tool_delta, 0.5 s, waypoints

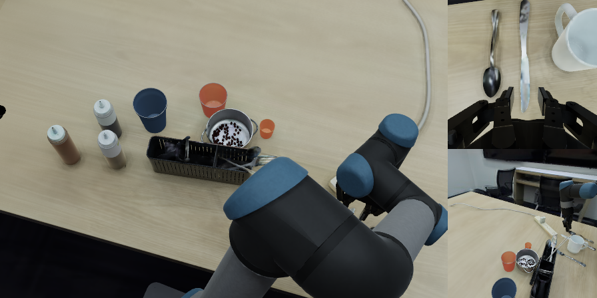R 308 1277 395, -14 95 -29, -91 0 42, 34. Camera 1360, 0 92 40, 100 0 0

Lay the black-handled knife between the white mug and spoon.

R499499495500499500499
